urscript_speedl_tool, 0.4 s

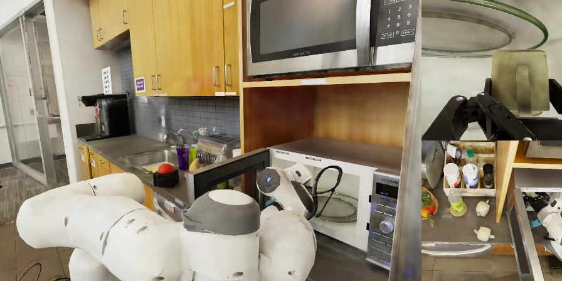R 324 382 953, 53 38 76, -82 -2 57, 65. Camera 504, -1 19 98, 100 4 0

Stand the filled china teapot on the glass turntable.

speedl(in_tool([0.000, 0.003, 0.031, 0.02, -0.01, 0.01]), a=5)
rq_move(180)
